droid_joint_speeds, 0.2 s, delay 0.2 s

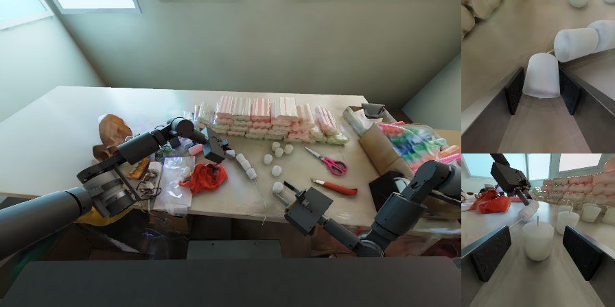R joints -39 58 108 95 -75 -94 -35, 405 -197 37, 76 62 -17, 64 -77 0, 62. L joints -137 -98 145 -52 -57 56 38, 605 15 21, 14 -63 -77, -97 -23 1, 39. Torso joints 496. Base. Head 0 52. Camera 150 1 613, 61 1 -79, -1 -100 -2

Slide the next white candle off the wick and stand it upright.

[0.12, -0.07, -0.07, 0.22, -0.05, -0.02, -0.11, 0.27, 0.00, 0.00, 0.00, 0.00, 0.00, 0.00, 0.00, 0.59, 0.000, 0.000, 0.000, 0.00, 0.00, 0.00]
